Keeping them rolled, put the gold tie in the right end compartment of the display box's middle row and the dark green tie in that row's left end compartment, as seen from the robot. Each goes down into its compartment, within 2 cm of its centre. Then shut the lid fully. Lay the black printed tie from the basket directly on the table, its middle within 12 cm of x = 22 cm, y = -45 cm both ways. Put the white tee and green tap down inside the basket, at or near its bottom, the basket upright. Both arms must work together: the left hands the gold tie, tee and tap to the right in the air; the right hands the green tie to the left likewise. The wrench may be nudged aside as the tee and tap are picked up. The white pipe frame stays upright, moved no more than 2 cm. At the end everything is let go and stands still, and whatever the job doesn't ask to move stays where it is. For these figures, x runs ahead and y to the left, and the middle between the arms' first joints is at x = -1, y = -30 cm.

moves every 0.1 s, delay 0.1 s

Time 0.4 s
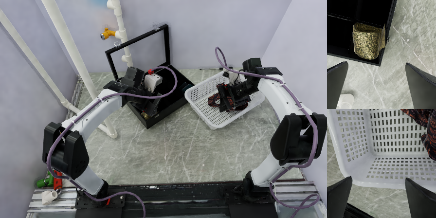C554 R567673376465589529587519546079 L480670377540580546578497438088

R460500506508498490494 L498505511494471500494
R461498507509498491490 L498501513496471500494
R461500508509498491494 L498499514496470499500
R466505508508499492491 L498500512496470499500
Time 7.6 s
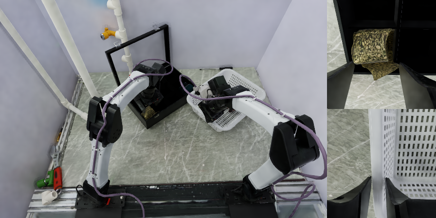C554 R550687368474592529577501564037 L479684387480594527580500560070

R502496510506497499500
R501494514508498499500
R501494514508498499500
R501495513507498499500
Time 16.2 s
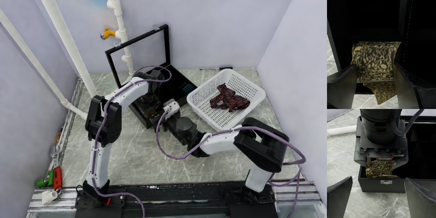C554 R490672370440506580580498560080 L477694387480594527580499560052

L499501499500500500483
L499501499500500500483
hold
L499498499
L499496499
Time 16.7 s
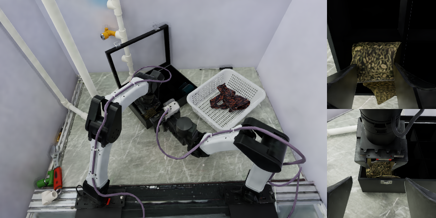C554 R490672370440506580580498560080 L477695387480594527580499560052

L499490499
L499483499
L500473499
L500462499
L501455500
L501453496
L500452493
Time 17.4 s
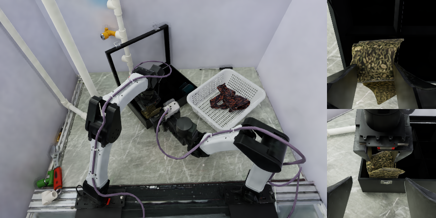C554 R490672370440506580580498560080 L478686388481594529580498560051

L500453492
L501467492
L500485490496499502490
L499501488494499503490
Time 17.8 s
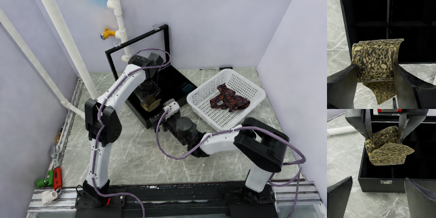C554 R490672370440506580580498560080 L478672389482593532580495560051

L500505491495499503490
L502501495497499501490
L503498497
L502496498
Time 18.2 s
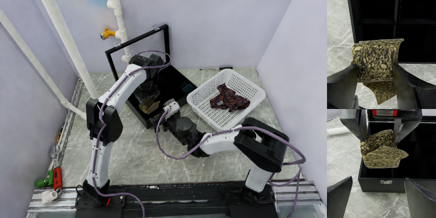C554 R490672370440506580580498560080 L477673387480594527580500560051

L501498499
hold
hold
hold
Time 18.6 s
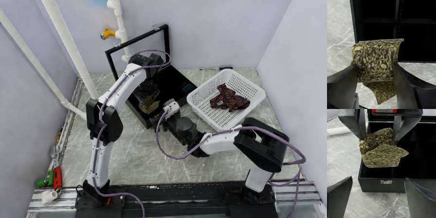C554 R490672370440506580580498560080 L477673387480594527579500561051

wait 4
R493502509
R486504518
R480506526
R478509528
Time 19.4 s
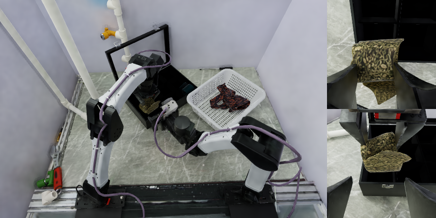C554 R487672372440505580580499560080 L477673387480594526579500561051

R484510527
R487508524499501499500
R492507516
R495506511
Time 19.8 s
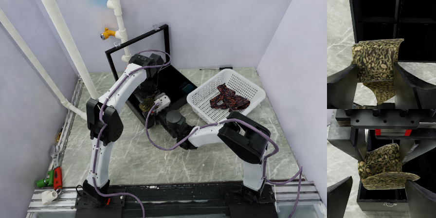C554 R481674379440506580580499560080 L477673387480594526579500561051

R500505507
R501505506
R502505505
R502504505
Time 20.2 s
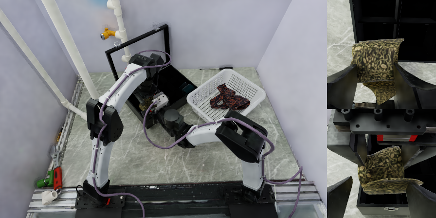C554 R480674380441506580580498560080 L477673387480594526579500561051

R502504505499500500460
R502504505499500500460
R501504504499500500460
R498503500499499500478 L502500500
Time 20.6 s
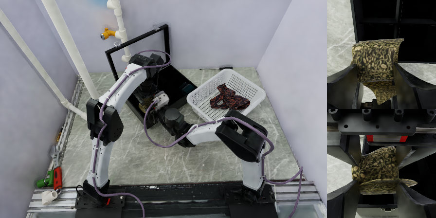C554 R481674382441506581581498559051 L477673387479594526579500561051

R498502499499499500478 L502499500
R498502499499499500478 L502499499
R498502498 L502499499500500499530
R498502498 L502499499500500499530
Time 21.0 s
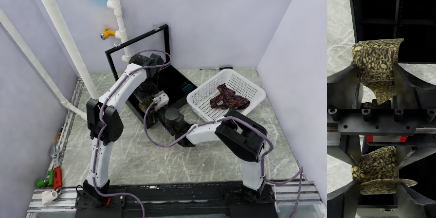C554 R481674382441506581581498559051 L477673387479594527579500561053

R499502498 L502499499500500499526
R500497500
R501492501 L498499500
R501492501502501502490 L497499500
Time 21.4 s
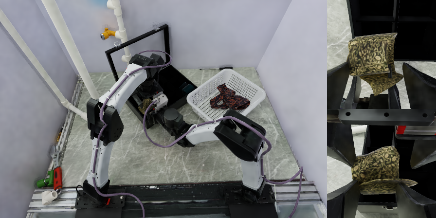C554 R480677382440509579580498560051 L478673387481595526580499561080

R501492501502501502490 L497499500
R503492500 L497498501
R504492497 L496498502501500502500
R509491493 L494495505503500503500
R514490489 L492492508505500504500
R524490492500501500490 L487487514507500506500
R530487497498501499490 L484483519509500508500
R533485509496501498490 L481480522511501510500
R537490520494500495490 L478483522510502512500
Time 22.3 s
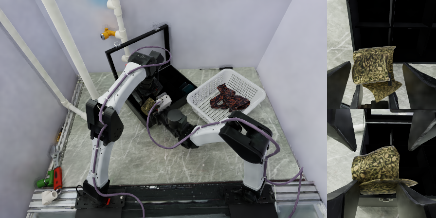C554 R485675380440509580580499560051 L477668390479592534579496561080

R539500526491500493490 L480493514505502511500
R536506526489499491490 L484499510502501508500
R530503525489497491490 L487503507500501506500
R527495525489496492490 L489505505499500505500
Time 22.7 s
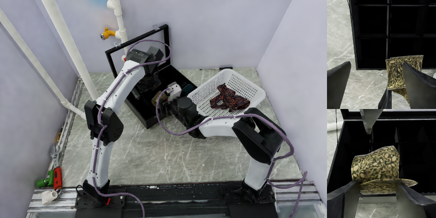C554 R497674390444519581582499557051 L475664393475588540580496560080

R526491526490496493490 L490505505499500505500
R526491527490496492490 L491505505499500505500
R524496528490496491490 L491505503499500504500
R521501529489496490490 L493504500499500503500
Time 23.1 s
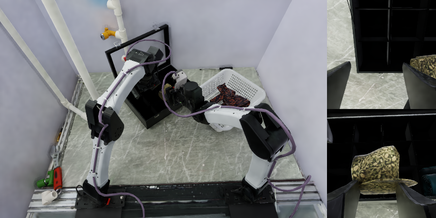C554 R505671401445528579582501557051 L473665395473587541580497560080

R518510531488496489490 L496501498
R517522532485496487490 L499501498
R518528532483496486490 L500501497
R519527531483496486490 L500501497
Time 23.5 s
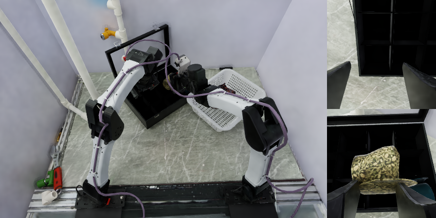C554 R510667414447536577582500557051 L472665395471587540580499560080

R519523528484496487490 L501501497
R517521523485496488490 L501498498
R515521516487496490490 L502496500
R511522505489496491490 L502496500
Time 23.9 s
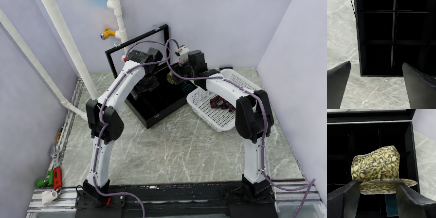C554 R514669427450548572582500557051 L472667395470587539580501560080

R510522501490496492490 L502496500
R508519502491497493490 L502496500
R507514506493497494490 L502496500
R509513507493497495490 L502496500
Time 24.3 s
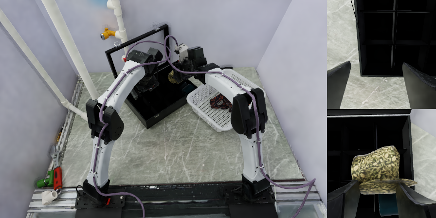C554 R516671430452555568581500558051 L472667395470587539580501560080

R510513505493498495490 L501496500
R509513504494498495490 L501496500
R508513503494498495490 L501496500
R507513502494497495490 L501496500
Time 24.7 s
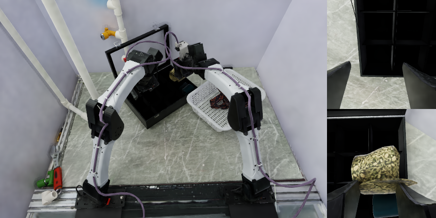C554 R517671433453558566581500558051 L472667395470587539580501560080

R506513501495497496490 L501496500
R507513498496498497490 L500496500
R506513496496498497490 L500497500
R505512496497498497490 L500498501
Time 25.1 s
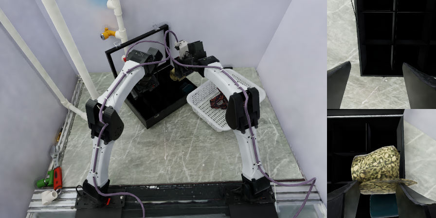C554 R518672435454560565581500558051 L472666395470587539580500560080

R504511496497498497490
R504511496497498497490
R504510497497498498490 L501501501
R503509498498498499490
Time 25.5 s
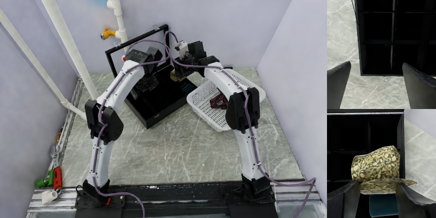C554 R519672434454561564581499559051 L472665395470587540580500560080

R502507499
R500504499 L501502500
R499503499 L501503500
R499503499 L501503500
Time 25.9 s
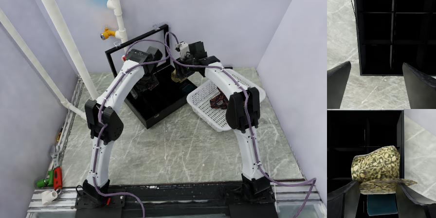C554 R520674434453562563580499560051 L472665395471587540580499560080

R499503499 L500503500
R499503499 L500503500
R499503499 L500503500
R499503499 L501503500
L501503500
L501503500
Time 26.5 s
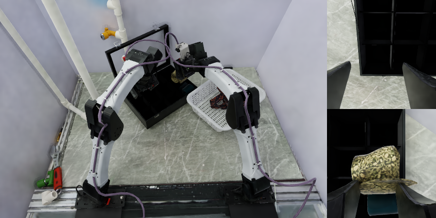C554 R520675433453563562580500560051 L472665395471587540580499560080

R499498501 L500503500
R499498501 L500503500
R499498501 L500502500
R499498501 L501502500
R500498501 L500502500
R500498501 L500502500
R500498501 L500502500
R497510507 L500502500
R495522512 L500502500
R495533513 L500502500
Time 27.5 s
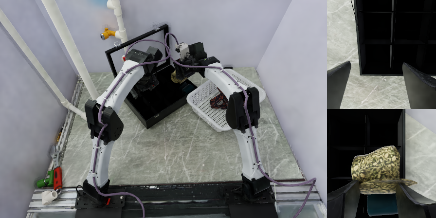C554 R519676434453563562580499560051 L472665395471587540580499560080

R496538511 L500502500
R498532508 L500502500
R498526505 L500502500
R499522504 L500502500
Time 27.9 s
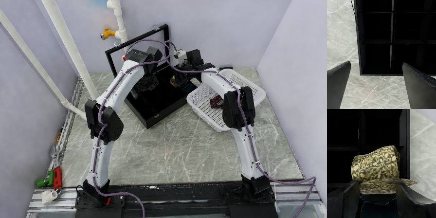C554 R518688436454564561580500560051 L472665395471587540580499560080

R499521503 L500502500
R499515503
R499510502
R499504502
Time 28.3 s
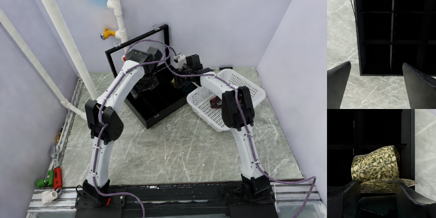C554 R518694437453563562580500560051 L472665395471587540580499560080

hold
hold
hold
R501501500500501500514
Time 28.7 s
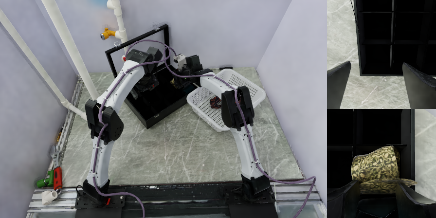C554 R518694437453563562580499560051 L472666395471587540580499560080

R501501500500501500510
R501501500499501499509
hold
hold
